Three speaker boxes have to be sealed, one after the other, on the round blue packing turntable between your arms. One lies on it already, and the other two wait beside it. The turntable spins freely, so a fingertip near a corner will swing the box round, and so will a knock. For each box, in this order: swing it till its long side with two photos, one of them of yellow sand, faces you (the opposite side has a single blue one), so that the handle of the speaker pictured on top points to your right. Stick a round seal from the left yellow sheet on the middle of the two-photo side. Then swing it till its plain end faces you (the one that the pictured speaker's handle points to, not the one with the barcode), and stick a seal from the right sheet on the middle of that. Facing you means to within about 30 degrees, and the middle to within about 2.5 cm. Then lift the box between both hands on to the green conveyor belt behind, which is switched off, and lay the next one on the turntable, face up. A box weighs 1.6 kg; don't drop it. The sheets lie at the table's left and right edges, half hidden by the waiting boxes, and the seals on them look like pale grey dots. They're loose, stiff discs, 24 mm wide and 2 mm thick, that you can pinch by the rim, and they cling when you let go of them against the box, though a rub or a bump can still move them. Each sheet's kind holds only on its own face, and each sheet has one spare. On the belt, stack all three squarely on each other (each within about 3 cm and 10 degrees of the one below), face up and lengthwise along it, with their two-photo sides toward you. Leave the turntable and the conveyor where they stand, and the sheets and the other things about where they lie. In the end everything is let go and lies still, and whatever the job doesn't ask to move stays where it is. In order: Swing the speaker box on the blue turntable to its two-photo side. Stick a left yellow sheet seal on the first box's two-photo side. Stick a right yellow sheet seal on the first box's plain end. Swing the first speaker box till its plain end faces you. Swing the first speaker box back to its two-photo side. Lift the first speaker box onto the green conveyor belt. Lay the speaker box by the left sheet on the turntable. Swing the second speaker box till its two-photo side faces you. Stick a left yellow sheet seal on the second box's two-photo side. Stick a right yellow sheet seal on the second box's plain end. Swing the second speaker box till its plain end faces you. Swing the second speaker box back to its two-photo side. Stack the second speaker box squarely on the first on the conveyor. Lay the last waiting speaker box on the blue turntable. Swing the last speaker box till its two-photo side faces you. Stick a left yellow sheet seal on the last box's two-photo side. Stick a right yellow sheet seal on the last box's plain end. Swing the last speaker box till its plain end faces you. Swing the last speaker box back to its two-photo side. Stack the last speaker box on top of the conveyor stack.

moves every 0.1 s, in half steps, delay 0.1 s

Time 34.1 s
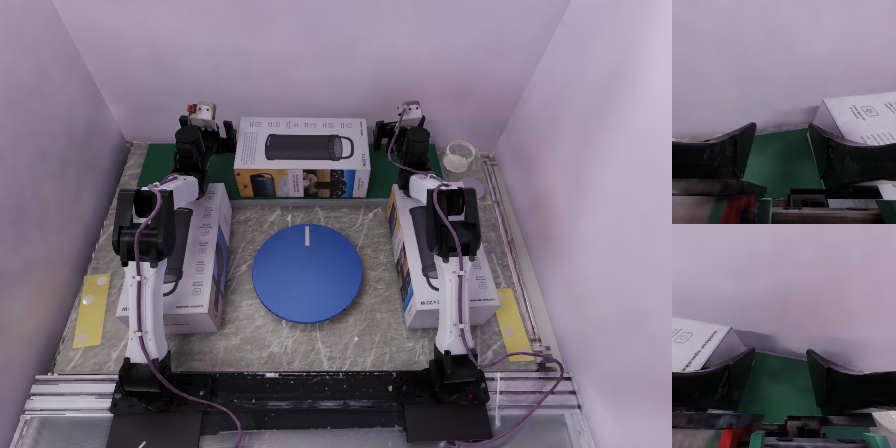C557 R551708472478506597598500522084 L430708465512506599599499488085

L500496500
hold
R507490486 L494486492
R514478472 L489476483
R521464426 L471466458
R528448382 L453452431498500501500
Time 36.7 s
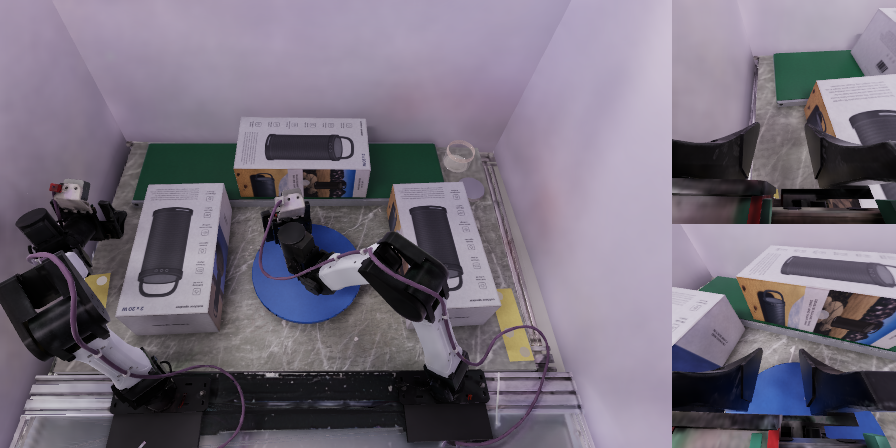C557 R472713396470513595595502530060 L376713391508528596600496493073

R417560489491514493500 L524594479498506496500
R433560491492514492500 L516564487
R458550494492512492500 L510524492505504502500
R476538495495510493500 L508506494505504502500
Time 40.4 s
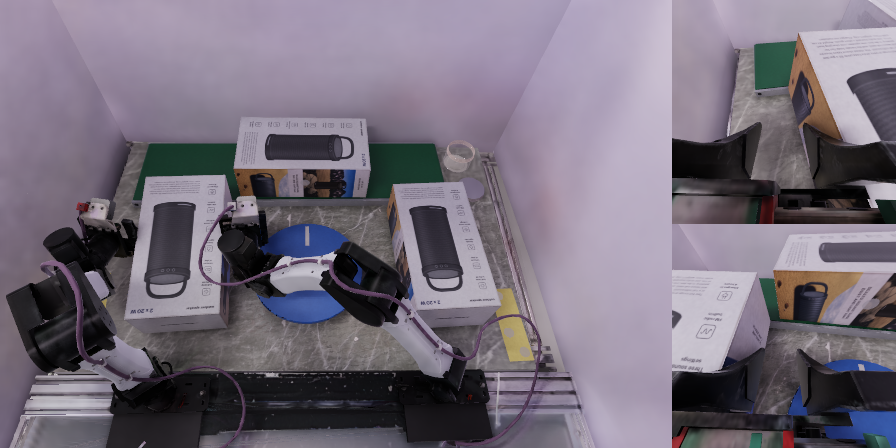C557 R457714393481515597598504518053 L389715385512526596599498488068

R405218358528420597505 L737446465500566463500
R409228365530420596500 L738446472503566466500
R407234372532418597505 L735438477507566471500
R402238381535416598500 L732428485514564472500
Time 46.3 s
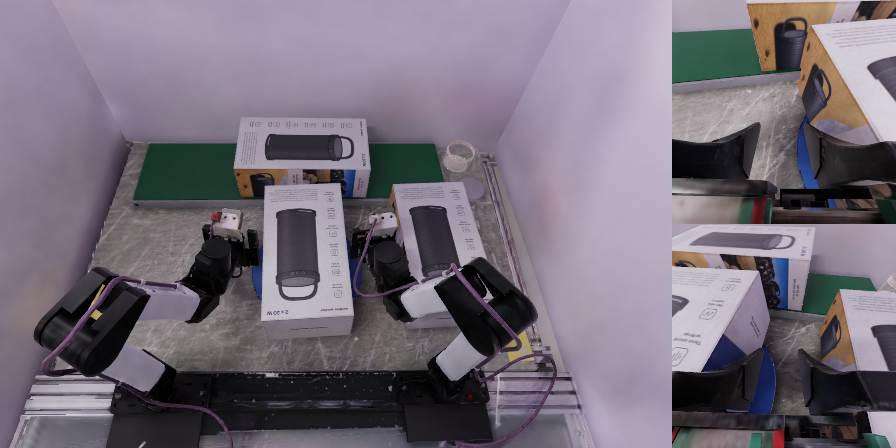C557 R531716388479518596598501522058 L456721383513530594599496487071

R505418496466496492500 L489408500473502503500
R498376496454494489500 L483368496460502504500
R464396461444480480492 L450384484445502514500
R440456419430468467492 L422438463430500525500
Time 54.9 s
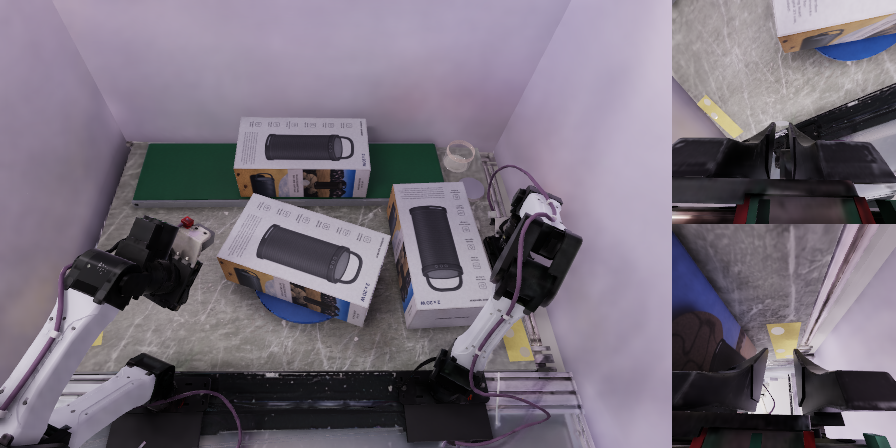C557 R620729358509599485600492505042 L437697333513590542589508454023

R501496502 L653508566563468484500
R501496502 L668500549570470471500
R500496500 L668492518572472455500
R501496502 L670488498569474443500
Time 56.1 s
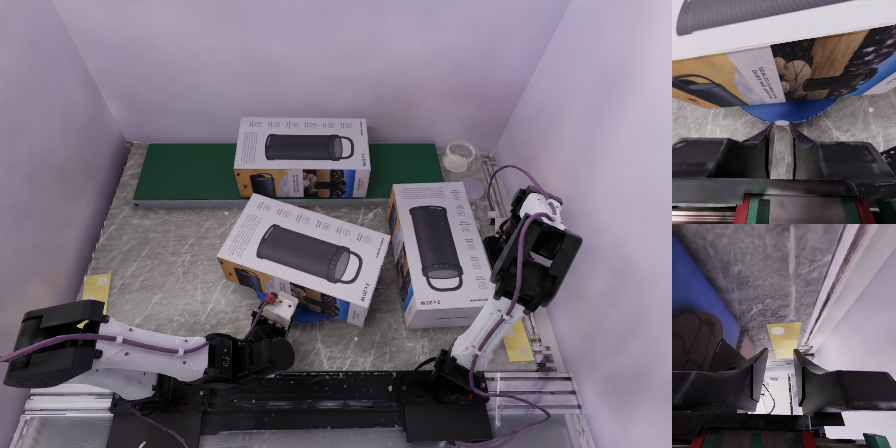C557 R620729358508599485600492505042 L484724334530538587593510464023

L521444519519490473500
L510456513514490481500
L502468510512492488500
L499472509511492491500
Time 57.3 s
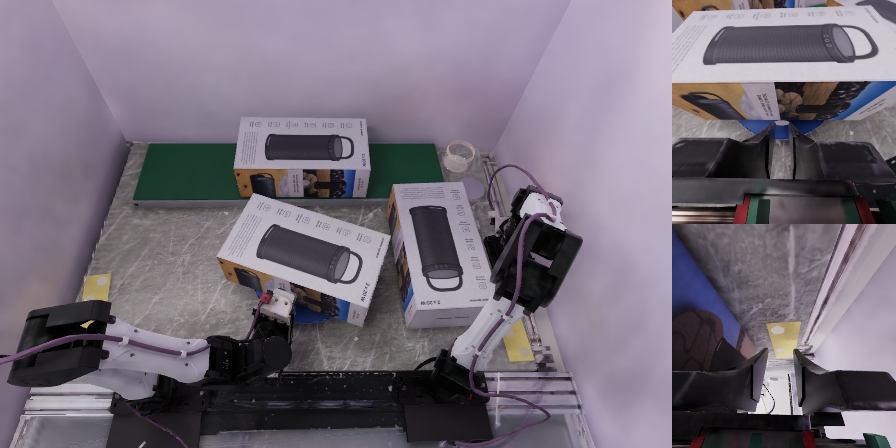C557 R620729358509599486600492505042 L487717337530527592595502468023

L499504498
L499504498
L501504497
hold
L501504497
R500510500497500503500 L503504507
R500518500493500505500 L508502514
R497538497487500510500 L515502526
R494560490479500513500 L523500538499500498500
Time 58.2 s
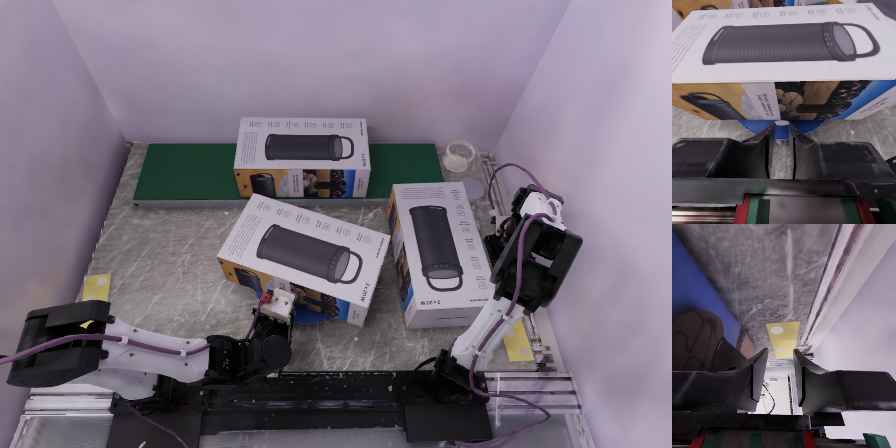C557 R620728359509599486600492505042 L487717337530528591595503468023

R488574481475500517500 L525498539
R485576476473500518500 L532490534501502493500
R486562478478500514500 L534482525502504490500
R488550481481500512500 L534478518502504490500
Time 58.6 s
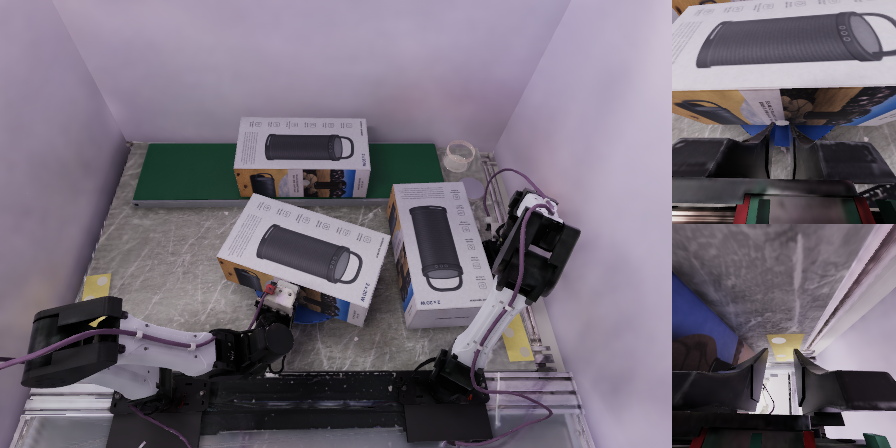C557 R620736358504597477600497505042 L487720342528530591595506469023

R491538484487500510500 L531476513502502488514
R492530486490500508500 L529476512502502488500
R493524488492500508487 L526478511502502490512
R494522490492500508487 L524480510502500490500
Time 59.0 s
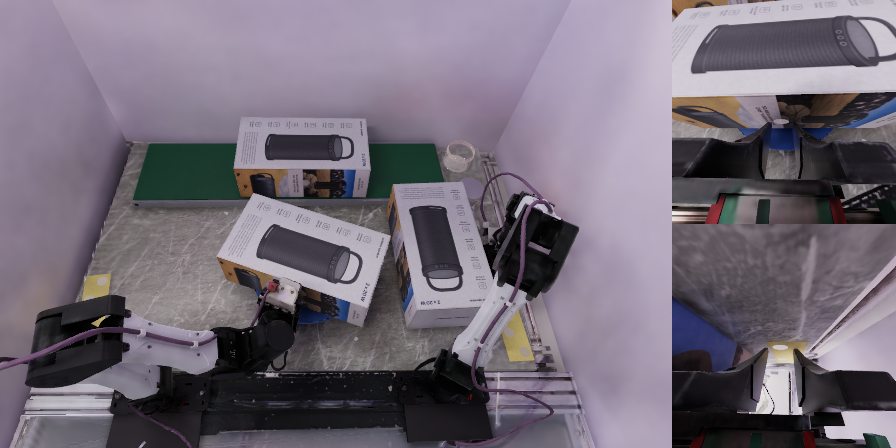C557 R619739357502596474600499506041 L488720343529530591595505468035

R494524490492500506490 L523482508502500490500
R494524490492500508500 L520484507502500490500
R494520490493500505500 L513488505502500495500
R494514492495500504500 L510488504502500495500
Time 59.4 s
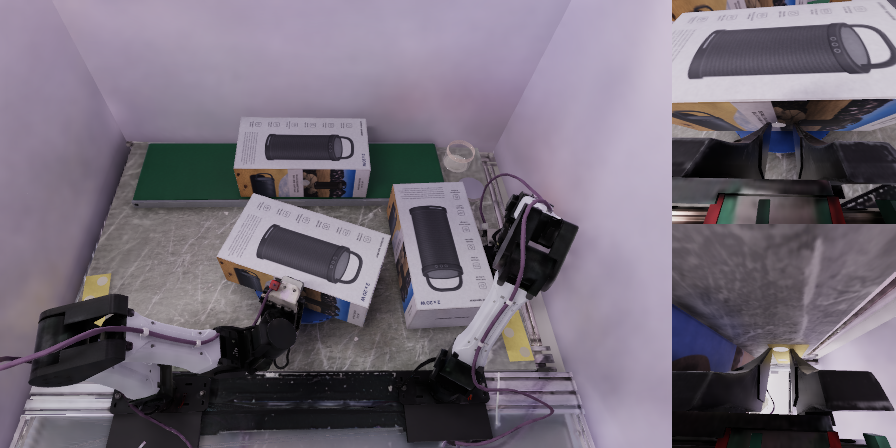C557 R619740357502596472600500506030 L490719343529529591595504468036

R493514494495500504488 L507488497501500493500
R495514493495500504488 L503488492501500493500
R495508493497500503489 L494488474500500494500
R494502496500500504493 L485488459
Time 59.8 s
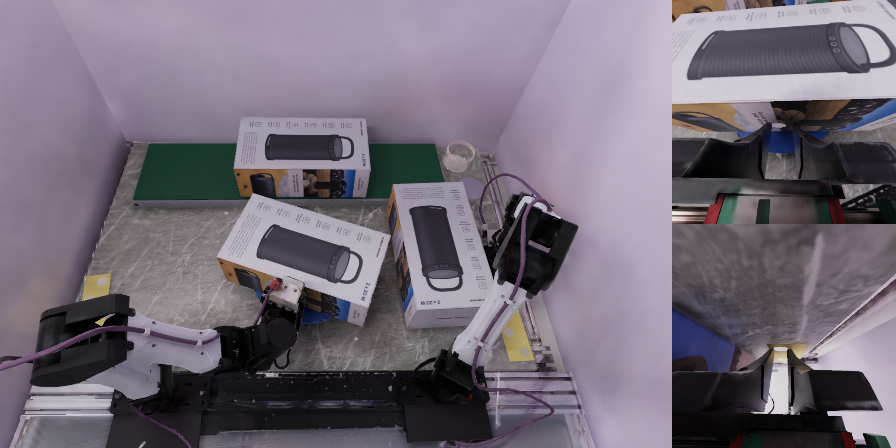C557 R619740356502596471600500506023 L490719343530529591595505468036

R495478498503500503494 L450480463485500500494
R496454500507500501494 L410484477470502512494
R495406504522500501504 L358488512450504530482
R496358510540500503500 L327494532431512542486
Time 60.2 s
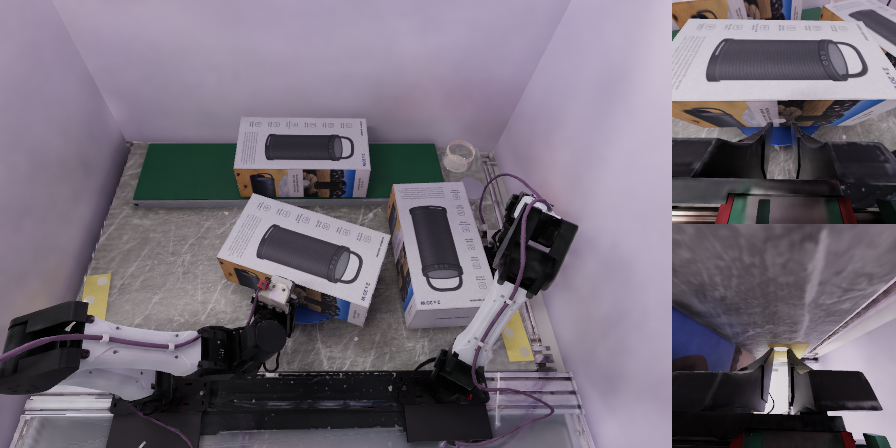C557 R619739356501595470600501506023 L486710341534530589594495466029

R497310519563500500500 L319514533417522555481
R496284521578500500500 L327534512406536559490
R457314512572492502500 L378552493411542552487
R416354503562486504500 L429564476419546540495
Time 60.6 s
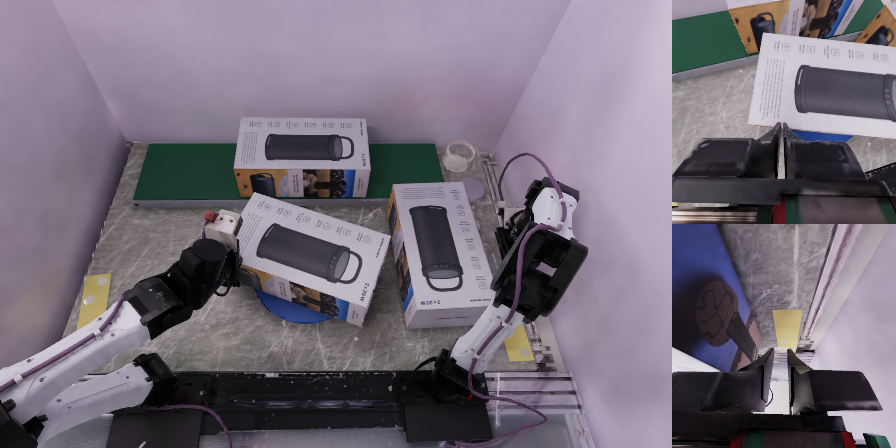C557 R619711359503600503600497505023 L453698359520559578597499476002

R360410487546476507500 L481566471439542526500
R325448476535470507500 L501552482458530513500
R309468454532466510500 L498548501469516509500
R317468440532472510500 L491548519473504507500
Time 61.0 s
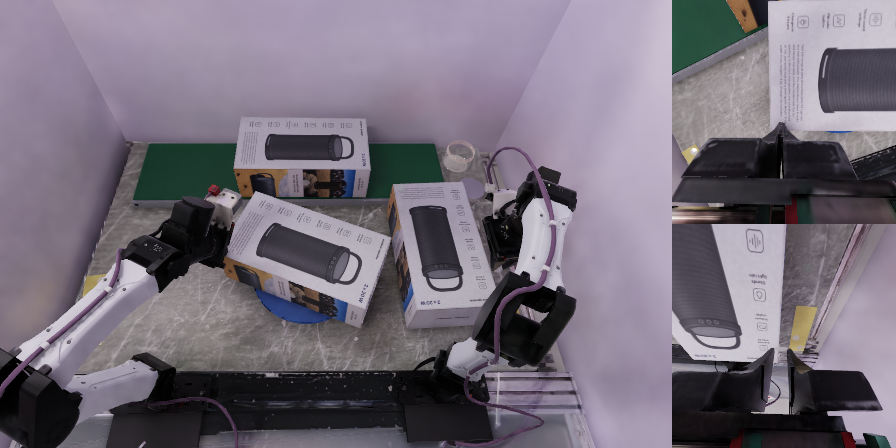C557 R600701356500598520598496519023 L452701363524573565593502463000

R336468419534476514500 L490548548474496506500
R346466406534476518500 L491546567479492507500
R365480407521484515500 L501546584481494506500
R381490413509492511500 L510546591481496506500
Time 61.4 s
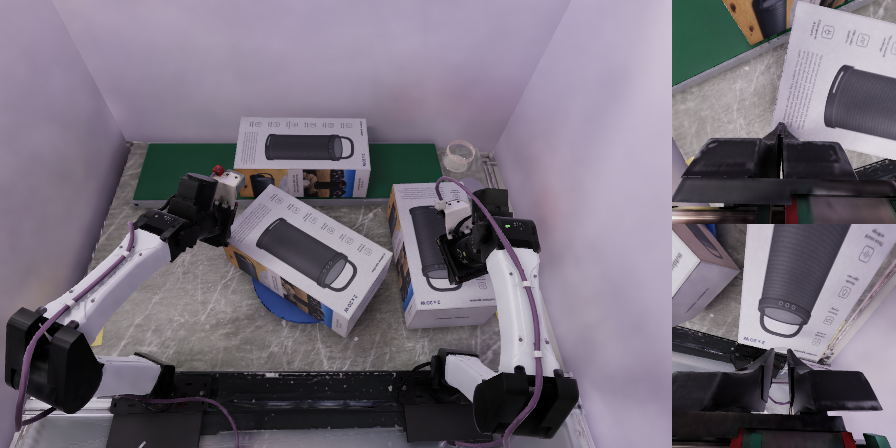C557 R574695344490593535592495539023 L452701376522575563594501466000

R401508440496508495500 L520546583482500508500
R419522462490526482500 L526548572483504507500
R430528477501538471500 L522548541483504507500
R431526490515544468500 L517544519483504507500
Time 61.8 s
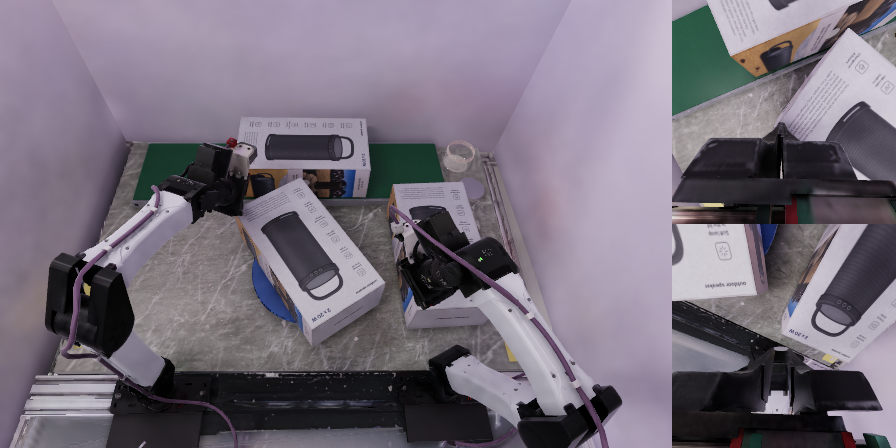C557 R555696333488594531586494551023 L457701394523574563594500466000

R424516489539540475500 L501524491482504510500
R419508488557536487500 L487504473480502510500
R406502479573528504500 L469474452480502510514
R398502474582520520500 L457444444483502507506
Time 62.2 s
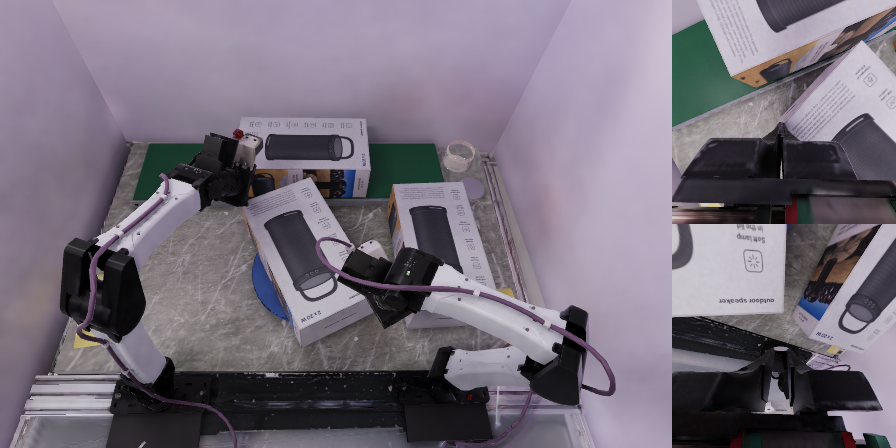C557 R540701326507592540584474547023 L459700399523575562594500465000

R391502457584510541500 L445448430491500504514
R388500445584502556500 L440456414498500501506
R401514455582496565500 L440474399506502498526
R411526468579492569500 L442500392509504496518
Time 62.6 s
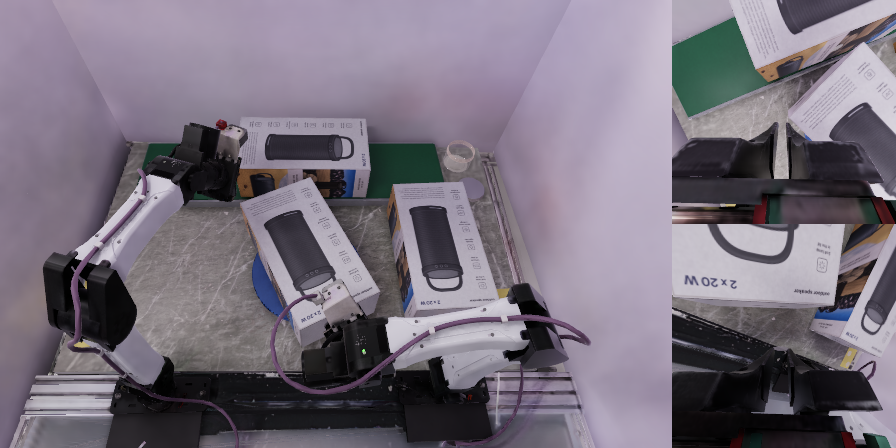C557 R524705313494573568583465544023 L450691395520574564595502468017

R435548506577496559500 L446518401510506494530
R450554530574498551500 L451520414516506491518
R460542539560498544500 L455514424520506490530
R466522534547496539500 L457512425522506491518
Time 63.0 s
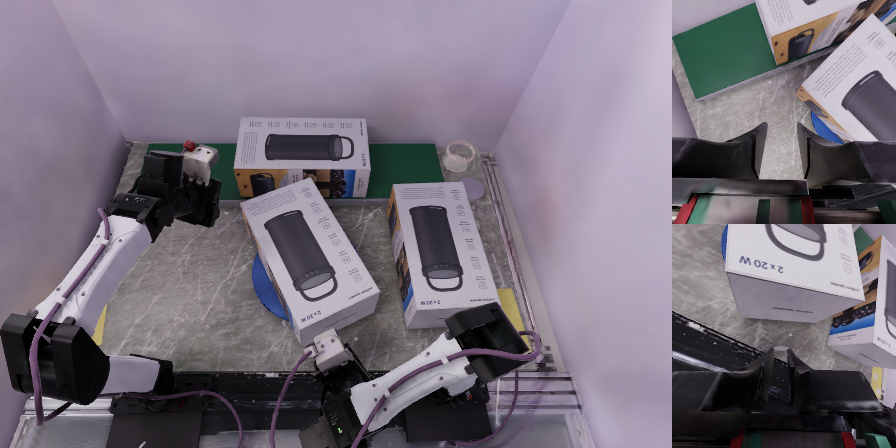C557 R517717311481544588585463537023 L439691381521568570595501470051

R469494519528494536500 L462510429522508491527
R474480511518494532500 L466512434520508491515
R484478509512494523500 L481516449512510493515
R489478509511494517500 L494522461506512493505
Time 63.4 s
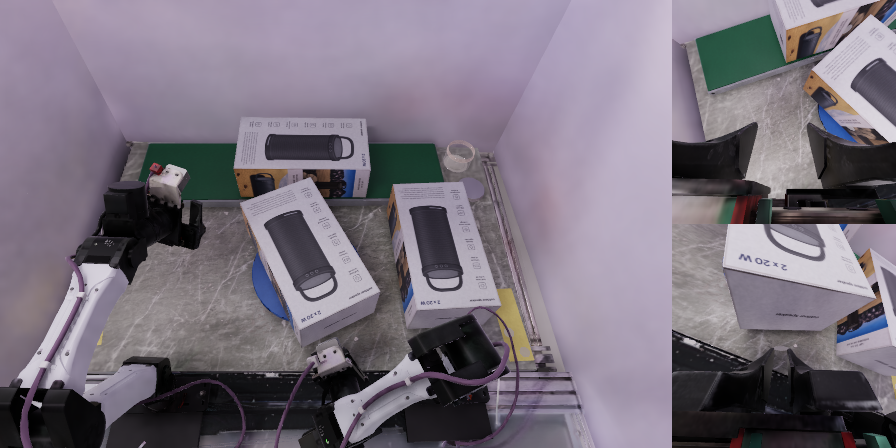C557 R515720313478531592589468532023 L430689371522557580596502472081

R492480508510494513500 L509524475500512496500
R492482508509494511500 L513530479494510496500
R494484507508494510500 L516530482492508497500
R495486504505496507500 L515528483492508497500
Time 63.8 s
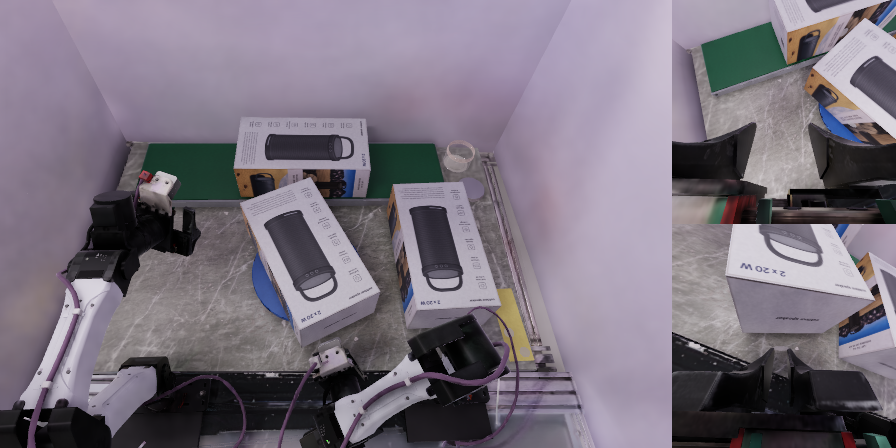C557 R514719314476528593590470532023 L429689369524553581596502471085

R496488502502496506500 L513528484493506499500
R497490499 L513528484493506499500
R499494498 L511524485493506499500
L508514488495504498500
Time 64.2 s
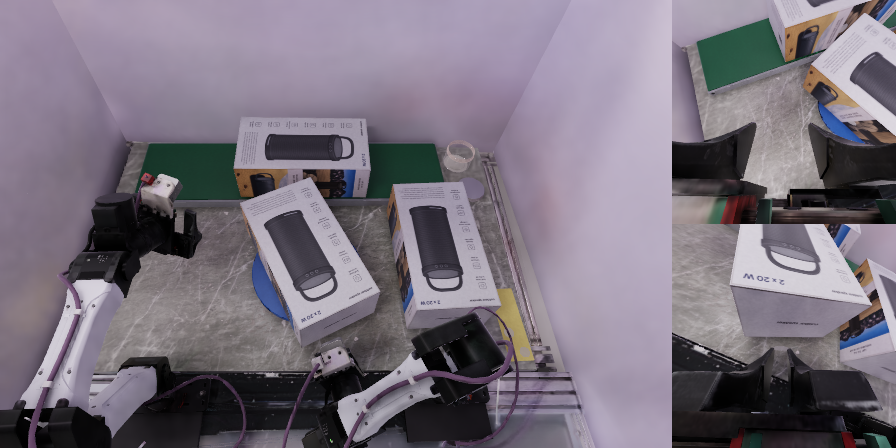C557 R513718315473525593590472533023 L429691368525554580595501469085

L506506493
L504506494
L502508495
L500508496
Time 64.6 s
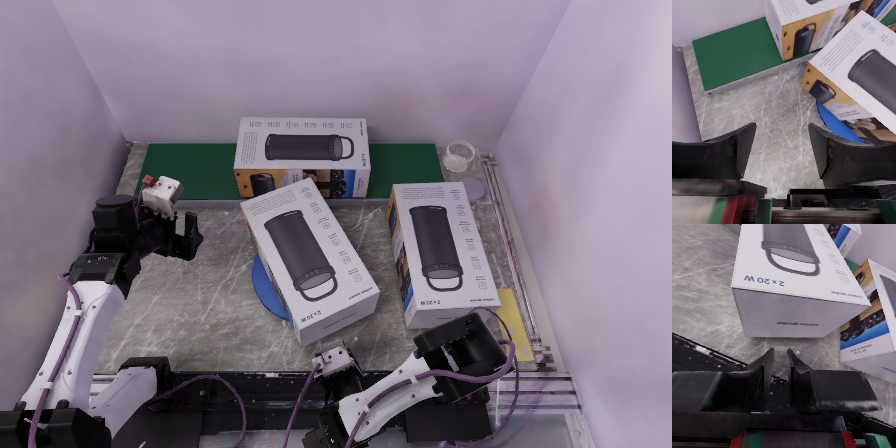C557 R513717315473525593590473534023 L430691368527554580595501468085

L500506496
L498504496
hold
hold
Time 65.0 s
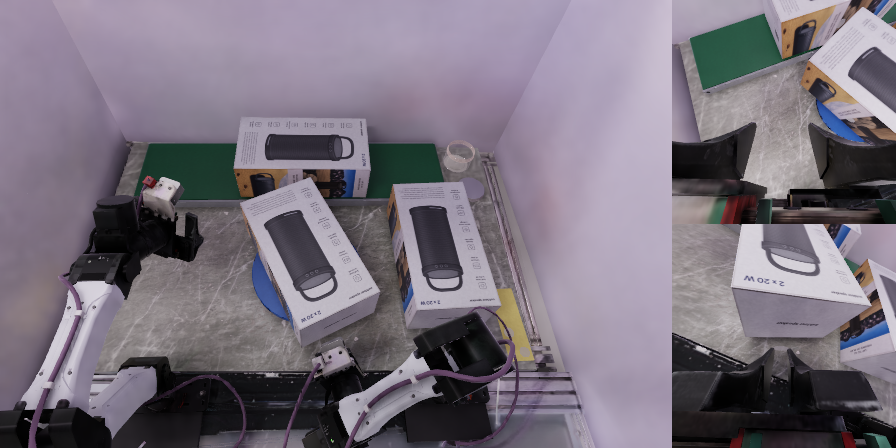C557 R513717315473525593590473534023 L430692367527555579595500468085

hold
hold
hold
R503502497 L507500506498500501495
R503500492 L512500512496500502495
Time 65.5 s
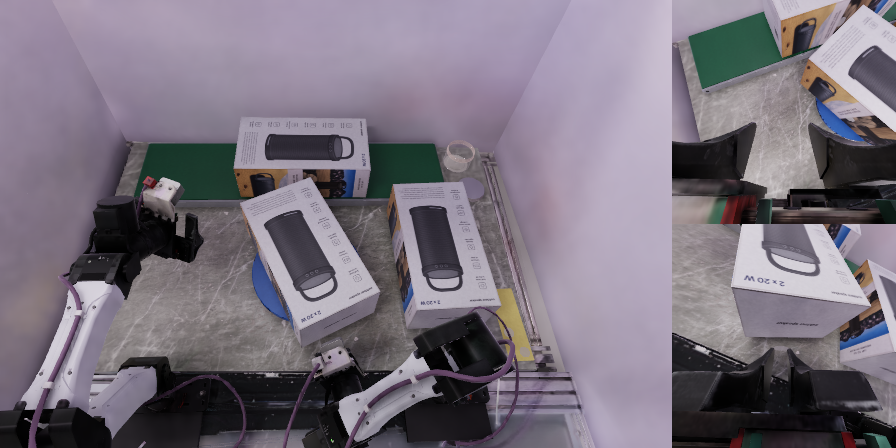C557 R513717315473525593590472534023 L430692367527555579595500468084

R504500490 L524502527489500505480
R506500489 L530502541483498507484
R502500490 L536492554482494510472
R500500494 L536486559482492510482
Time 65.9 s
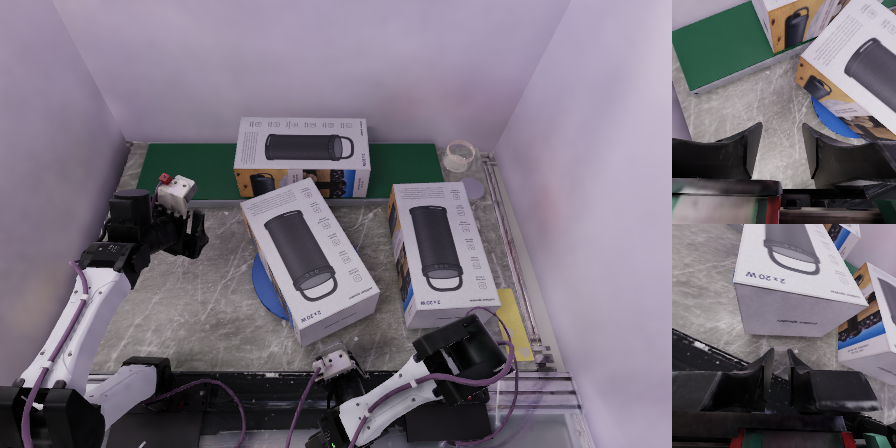C557 R514717313472525593589470535023 L435695370529562573593499463063

R498500496497506503500 L533488558480490510470
R497500497497504503500 L533492558479488511482
R497500497 L534496555479488511471
R497500497 L535498553477488512482
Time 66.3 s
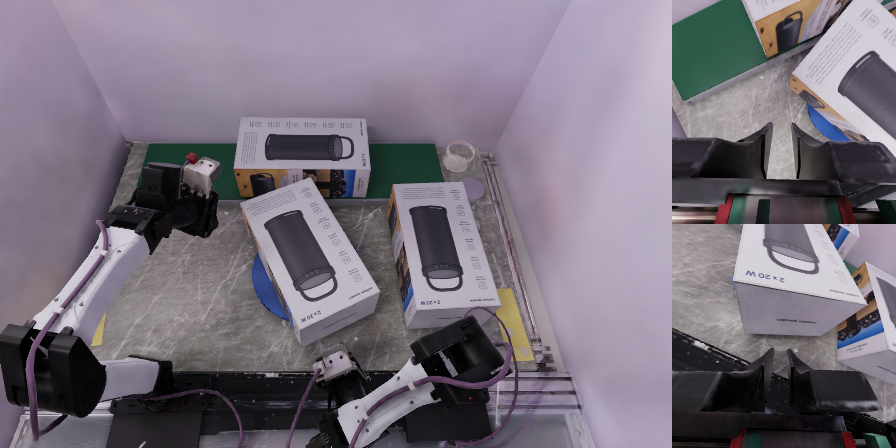C557 R514717313472525593589471534023 L444695379527572564593500462026

L531512548479488511480
L527524543480488510492
L521552530486490508490
L519566525492490506500
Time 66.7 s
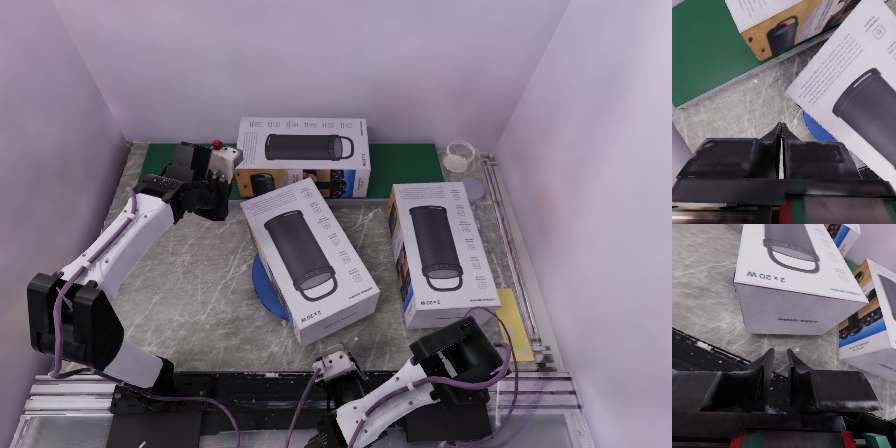C557 R514717313473525593590472534023 L450698385523579557593500463001

L523552529500492504500
L530540540505492502500
L533520553509492501500
L534506561511494500500
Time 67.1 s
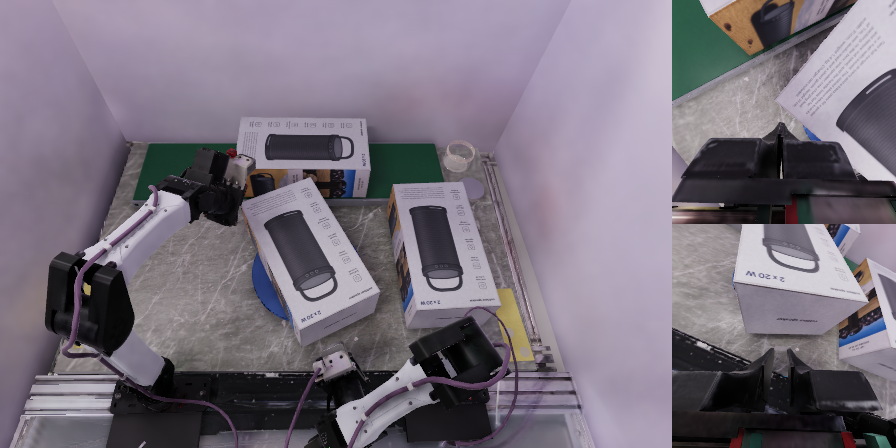C557 R514717313473526593590472534023 L454707387522582552593500463000

L520478557511494500500
L511450552514494498500
L494414533514494496514
L479396513510494498505
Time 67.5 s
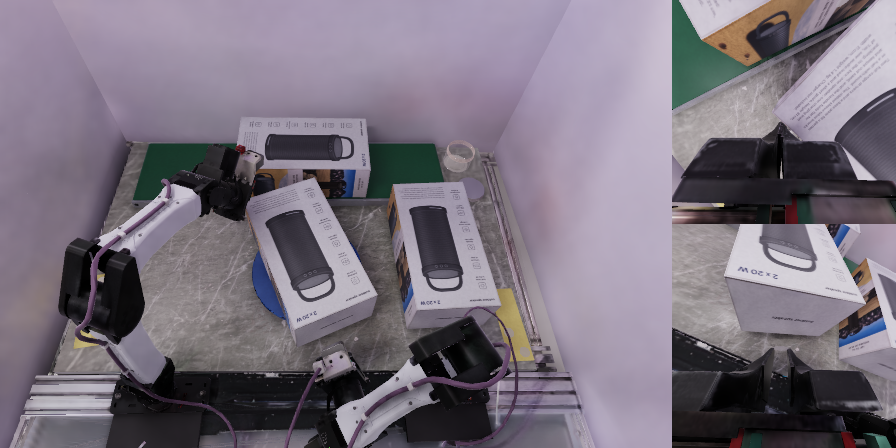C557 R514717313473526593590472534023 L457707392521582554593501463000

L463400489510494498510
L452408473513494495500
L438436450519496494523
L433460439523496493518
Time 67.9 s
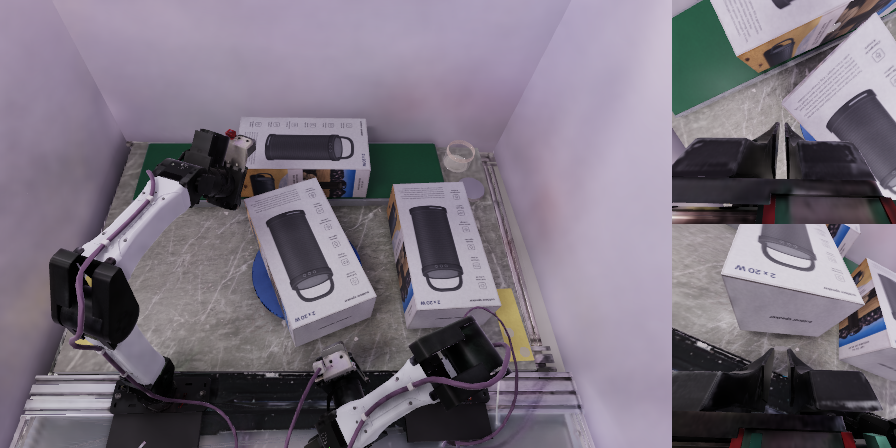C557 R514717313473526593590472534023 L453695391522578558594500465013

L433486435524498494529
L440486449529500492518
L442482461533500491529
L443478463537500491518
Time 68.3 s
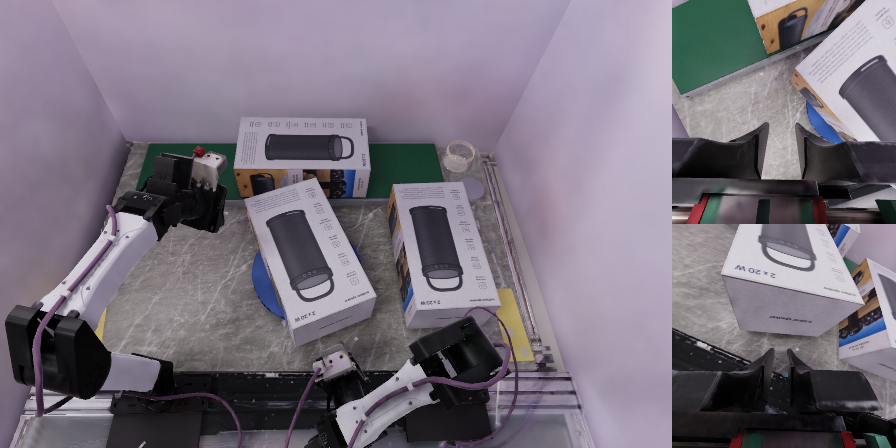C557 R514717313473526593590472534023 L442695378523574564594499467046

L446476464537500491529
L450476463537502491518
L459476476532504493520
L470480485526504495508
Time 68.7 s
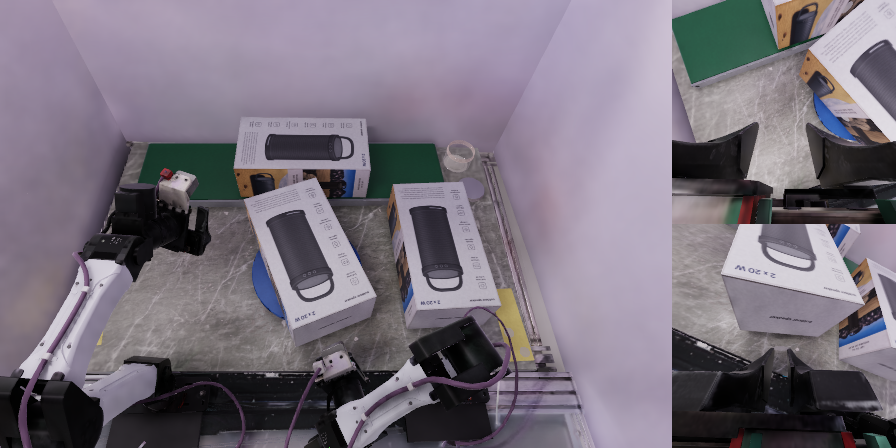C557 R514717313473526593590472534023 L433694368524563574595499470078

L487482499519506499506
L497488508513506499500
L501488513511504500500
L497488514509502501500
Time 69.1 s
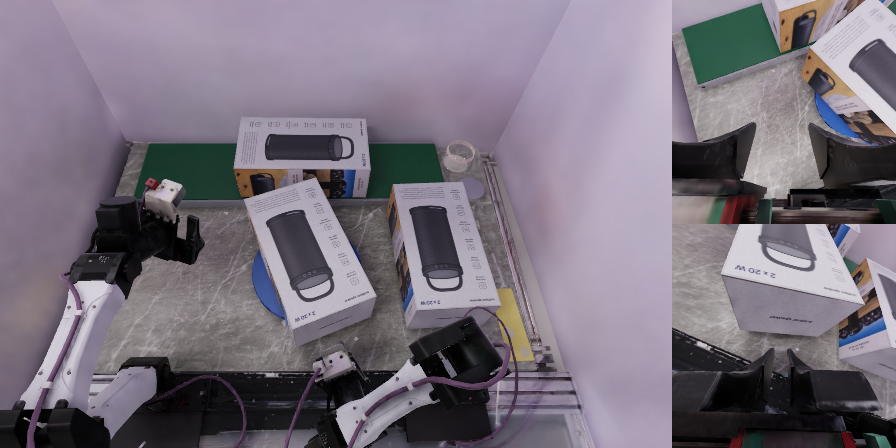C557 R514717313473526593590472534023 L431693366527558577595499468085

L495490513509500501500
L495490513507500501500
L496492510507500501500
L497494508
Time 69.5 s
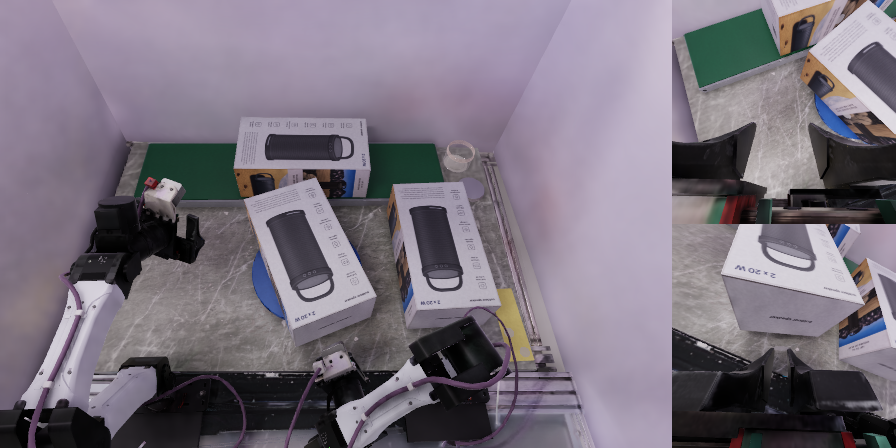C557 R514717313473526593590472534023 L430693367527556578594499467085

L498498505
hold
hold
hold
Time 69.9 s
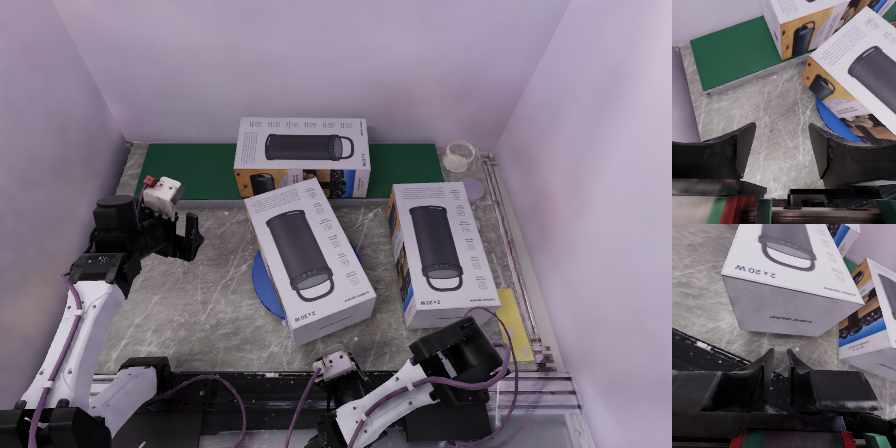C557 R514717313473526593590472534023 L430692368527554579594501467085

hold
R498500510502500495500
R497500519504498490500
R494500542510494478500
R492498564515492468500
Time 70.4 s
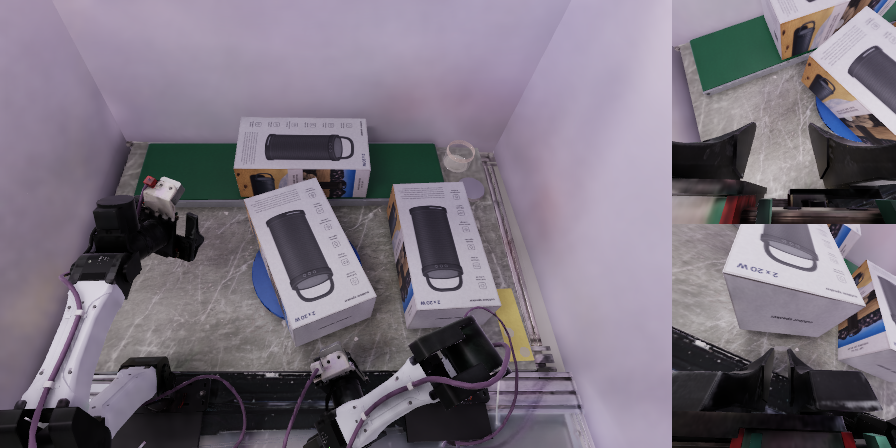C557 R513718313474526593589469534023 L430692368527554579594501467085

R491494571515490470500
R484488565515488474500
R476488547515488483500
R474488537513490490500
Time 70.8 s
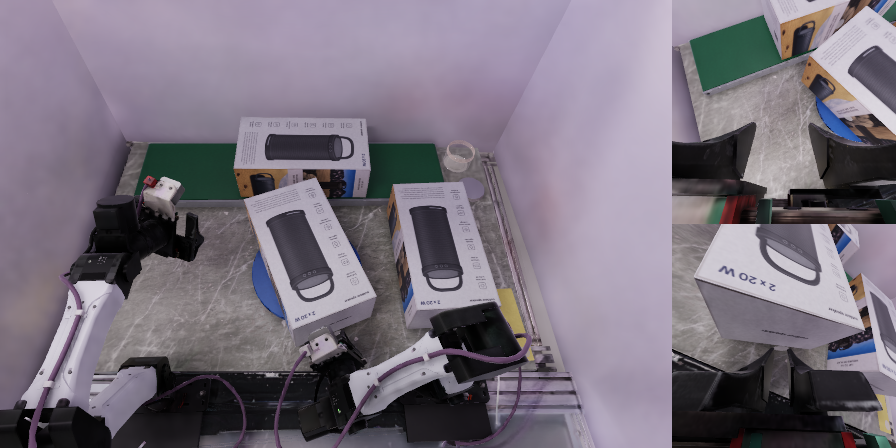C557 R514719323476528593582455535023 L430692368527554579594501467085

R479488526512494497500
R487488521510496502500
R494486516507498506514
R499488513507500506500
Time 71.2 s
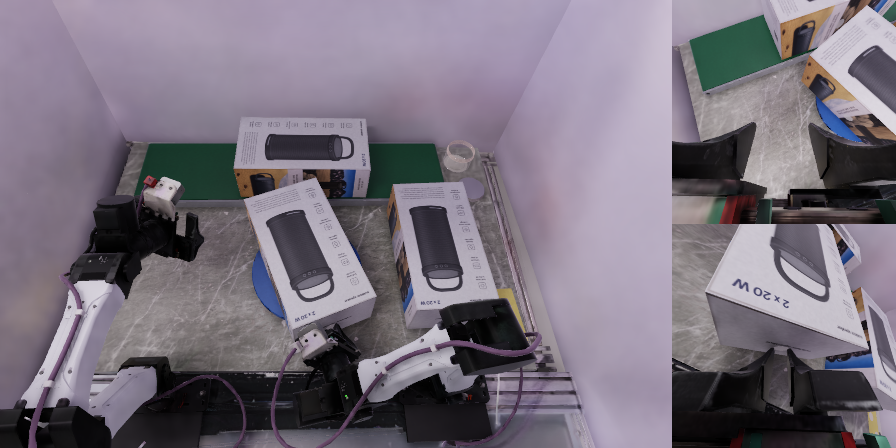C557 R511719325473527592577449538024 L430692368527555579594500467085

R501488513506504508500
R505488513507504506490
R505488513506506508489
R505490513506504508491
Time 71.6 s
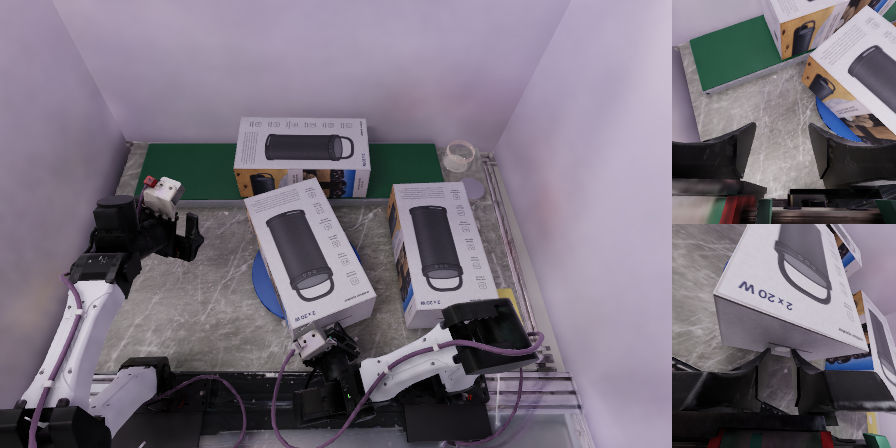C557 R510719326472526592577448538030 L430692368527555579594500467085

R502492510503504507500
R501494508503504507500
R502494506
R502494504503502501511
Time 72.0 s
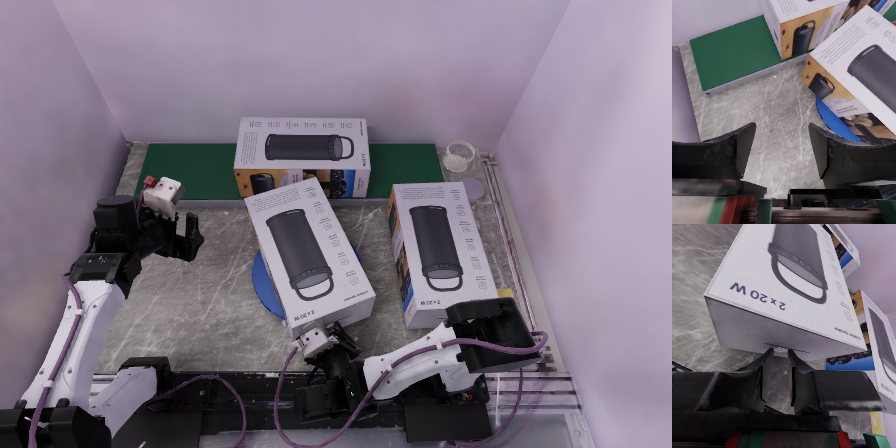C557 R510718326472525593579451537025 L430692368527555579594500467085

R503496503504502500511
R503496503504502498509
R503496503
R503496501
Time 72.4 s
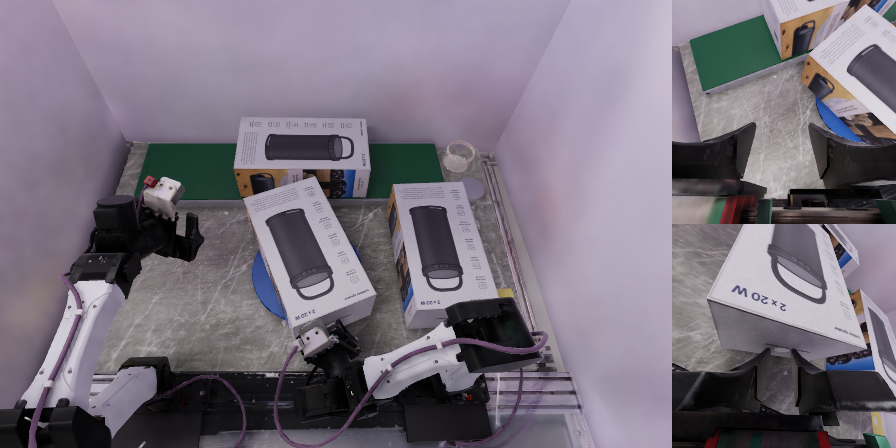C557 R510718327472525593579451537035 L430692368527555579594500467085

hold
R504498494
R505498487
R508496468498498501500
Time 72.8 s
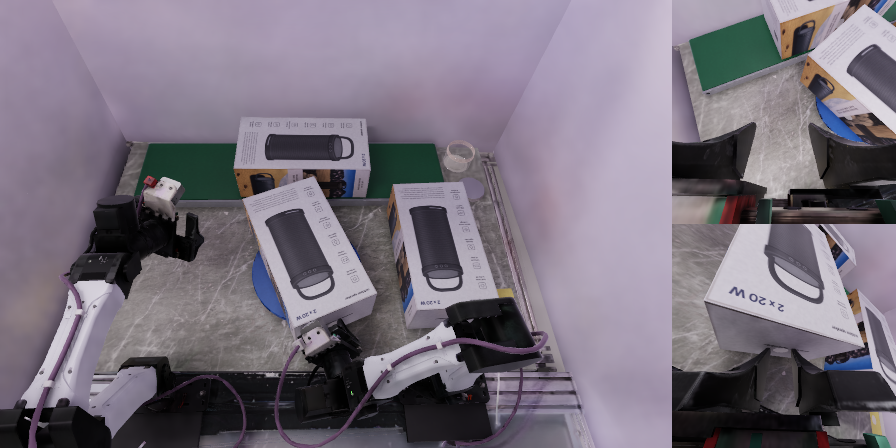C557 R511717327473524593580451535036 L430692368527555579594500467085

R511496448496496500500
R499482442477488503496
R492474440460480502500
R480452457433472506486
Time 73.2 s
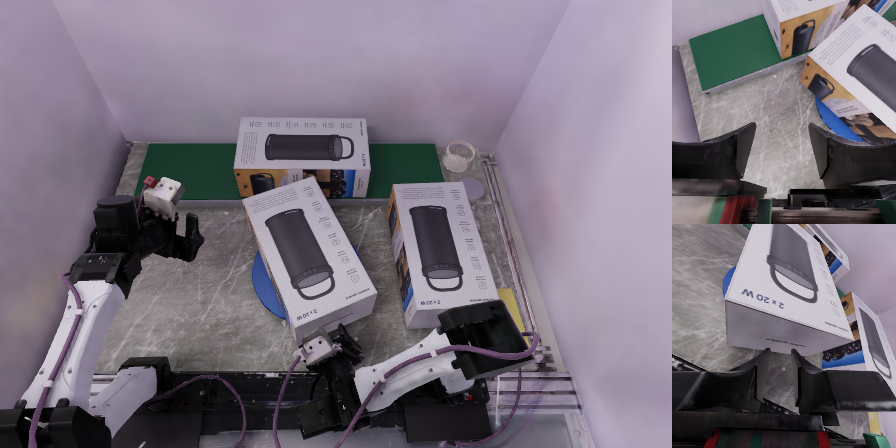C557 R511714323471521593580452536034 L430692368527555579594500467085

R456436458412462507489
R432432457400450501483
R410438447399436497490
R388466441406420477489
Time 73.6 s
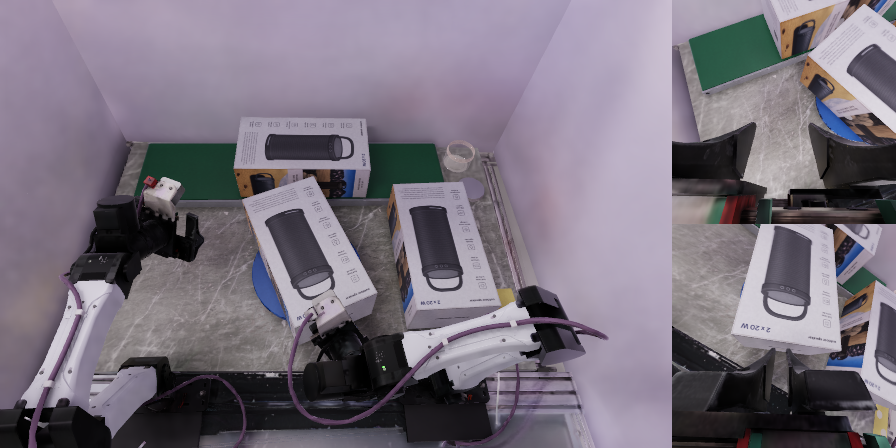C557 R509699324463545581583476550016 L430692368527555579594500467085

R376488437414408465495
R363510438423400450495
R362526439430394441500
R387548437439402448495
